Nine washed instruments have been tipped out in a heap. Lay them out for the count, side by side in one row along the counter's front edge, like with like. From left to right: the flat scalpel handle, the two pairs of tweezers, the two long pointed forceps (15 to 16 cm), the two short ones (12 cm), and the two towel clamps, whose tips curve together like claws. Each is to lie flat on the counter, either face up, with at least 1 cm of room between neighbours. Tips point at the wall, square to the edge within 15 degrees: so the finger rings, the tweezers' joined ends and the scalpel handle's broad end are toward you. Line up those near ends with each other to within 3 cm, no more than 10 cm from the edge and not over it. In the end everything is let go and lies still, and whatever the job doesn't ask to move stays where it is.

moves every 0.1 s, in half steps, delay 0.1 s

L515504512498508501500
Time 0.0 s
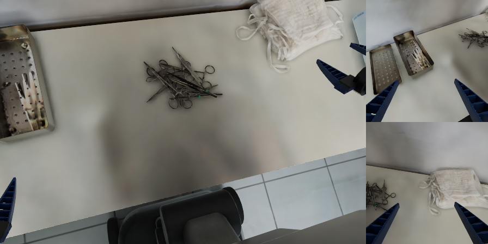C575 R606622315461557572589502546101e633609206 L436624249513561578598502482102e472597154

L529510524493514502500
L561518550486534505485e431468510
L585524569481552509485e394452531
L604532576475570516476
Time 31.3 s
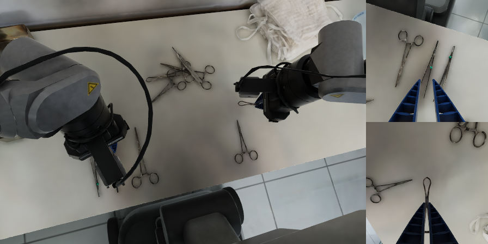C575 R582663293495600501522500598006e642568278 L486661264525594475425503434022e438557237

R593502480499600502495 L560506570514410504500
R558502487499556502495 L533502538508450502500e499512496
R560504485500556500495 L532502534508456502500e502516499
R536500491499542502495 L526502528506458502500
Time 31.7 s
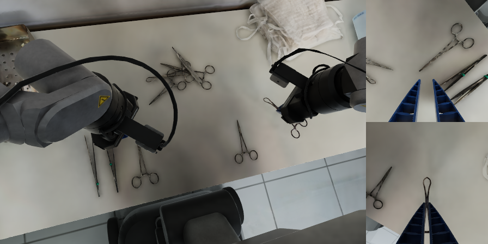C575 R595663291494600505571501571006e653564269 L494662276529596497467507406022e439559237

R566514485500554500495 L537502533505456503500
R542510491501542502495 L529504531503458505500
R574520481498556499495e533488453 L538502535505454503500
R542512491499542502495e524498465 L527502530505458503500
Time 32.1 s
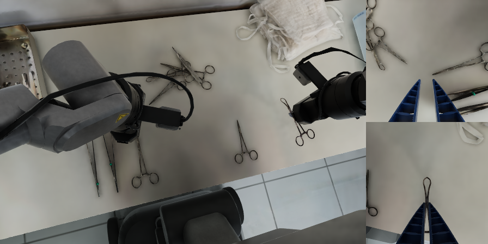C575 R605665289495600506588502547006e658561264 L499662282526596508495510401022e440561239

R545534487499528498495 L539502540504452507500
R514526495500514500495 L530502535502458507500e529534524
R523540490498520499495 L547500550505446505500e544548535
R514538495499516502495 L552508562502424509500
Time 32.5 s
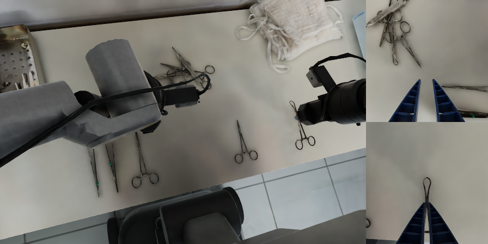C575 R611670288496600507596502528006e661563259 L505663290516597519530513406022e447566245

R510534492e501536480 L571508573503426511500
R499516498500500500514e501532480 L552504560502450509500
R499508496500502500513 L537502539501474504500
R501502498500500500510 L516502519499488502500
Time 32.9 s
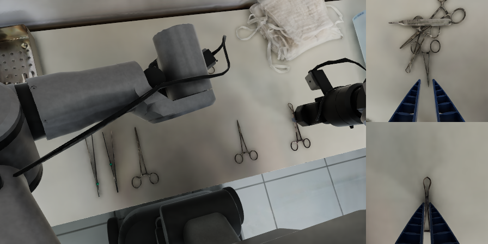C575 R613675287497600507597502524017e661568256 L515664302499597523569517429022e462574256

L509500506
hold
hold
hold
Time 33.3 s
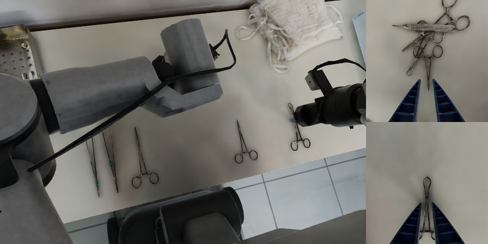C575 R613675287497600507597502524018e661568256 L516664303499597523570517430022e465575257

hold
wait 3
R500486500 L501518502
R500472500 L501534504
R500446500 L498548501498500499500
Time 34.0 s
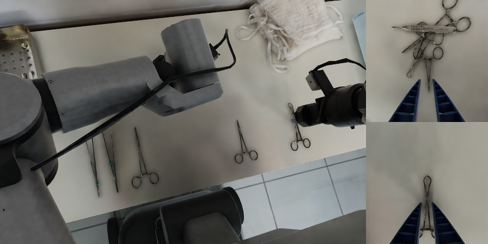C575 R613674287496600507597502524018e662567256 L517666304499597524569517430022e466576257

R499428502 L498554501497500497500
R500436506e514468487 L498544501
R500454508e510484486 L498530501
R500480500 L500514500500500500478
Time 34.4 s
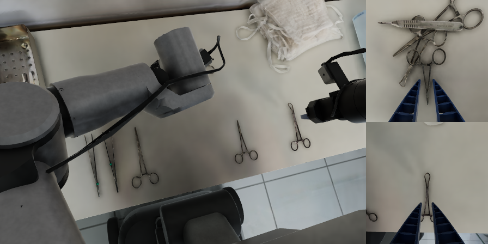C575 R613661287496600507597502524018e664560255 L516676305501598522570515430022e468580256

R500494500 L501506498499500502478
L500502500500500500490
L500502500500500500490
L498502499500498500490
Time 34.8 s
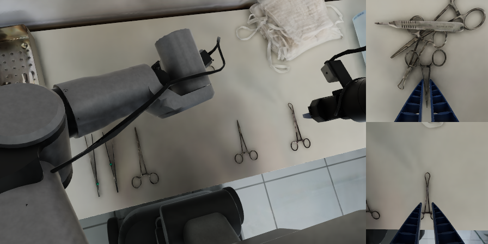C575 R613660287496600507597502524018e664559254 L517676305501598522569515430010e469581256

L496492499
L497484497
L500466500
L501452502
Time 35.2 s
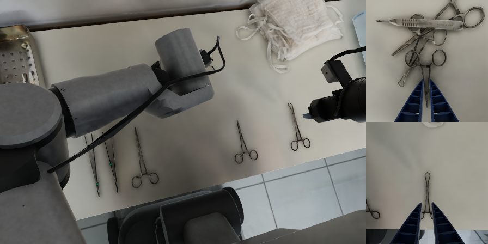C575 R613660287497600507597502524018e664559254 L516674304500598522570515430010e468580256

L501454504
Re503512488 L501462504
Re503512488 L501478504
L501490504
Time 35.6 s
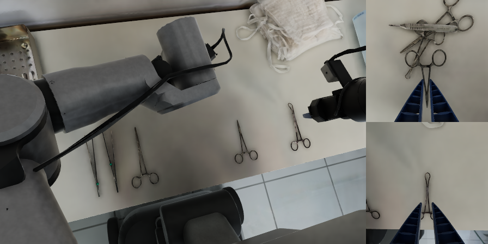C575 R613660287497600507597502524018e664560254 L516667304500598522570515430010e466576257

hold
hold
hold
hold
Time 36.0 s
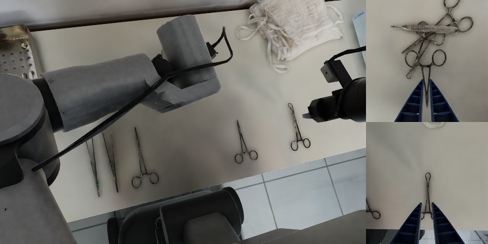C575 R613660287496600507597502524018e664561253 L516666304500598522570516430010e466576257

hold
hold
hold
L512498487498516499490
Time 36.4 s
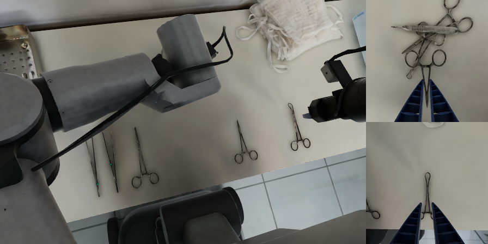C575 R613660287496600507597502524018e664561253 L516666305500598522570516430010e466575257

L524498471498530499490
L542498451496560499490
L554498440494584500491
L555498436492596500491
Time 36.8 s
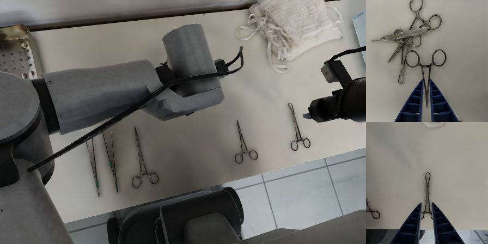C575 R613660287496600507597502524018e664561253 L523665297507598518543513411010e465574257

L555498436491602502491
L554498438493602504491e526504511
L554498440493602504491e536510514
L554500438493600504491
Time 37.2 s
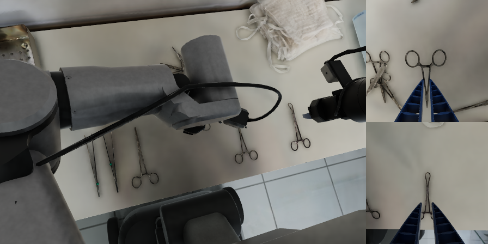C575 R613660287496600507597502524018e664561253 L535665283514599502460507409010e471573260

L554502440494602507491
L555514436496602507491
L557524435498602508491
L541542449500572508491
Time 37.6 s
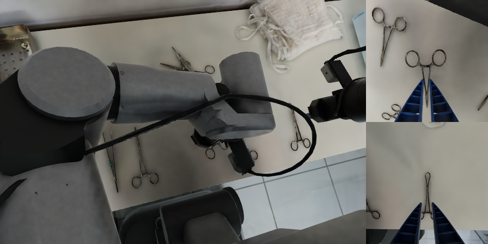C575 R613660287496600507597502524018e664561253 L546667270506599491408502461010e482574264

L527556468500544506491
L510548486499520502491
L504534493
L500518500500500500514
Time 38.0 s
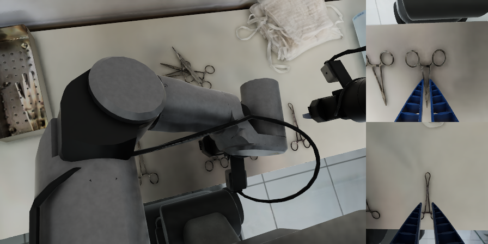C575 R613660287496600507597502524018e664561253 L549675266502599490402500480010e491577264

L501508496500500500513
L502502499500500500510
hold
hold
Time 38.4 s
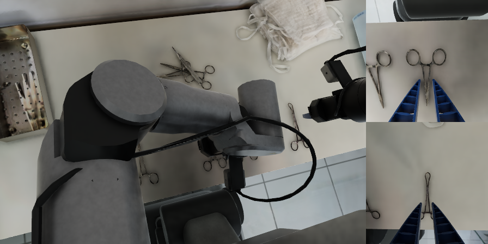C575 R613660287496600507597502524018e664561253 L549676266502600490402499479021e491578264

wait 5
L500484500
L499466502
L490444537507492498500
L478434567513484497500
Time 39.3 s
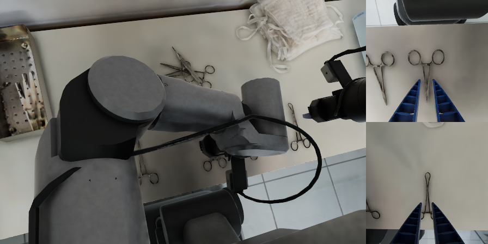C575 R613660287496600507597502524018e664561253 L549671267502600491403500478021e489575265

L466450601521476499500
L462472618525472499500
L457490629529466500500
L455496629529464502500
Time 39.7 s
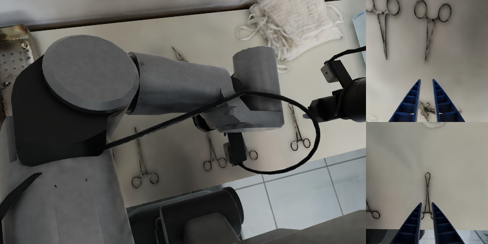C575 R613660287496600507597502524018e664561253 L541664290503600508409506459021e484569266

L455498627528466503500
L453498628529468506500
L460500618525474507500
L465500607519478505500
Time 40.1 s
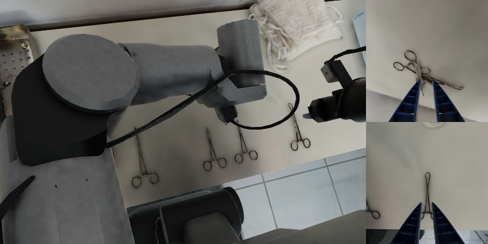C575 R613660287496600507597502524018e664561253 L533664312497597525419512443021e485569266

L475498578514486504500e521518498
L481498553508492502500e516516496
L494502521
L498498508
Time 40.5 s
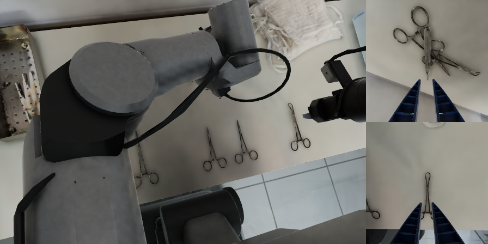C575 R613660287496600507597502524018e664561253 L528664326491594533424515437021e489572266

hold
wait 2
L501516502
L498532506
L497548505
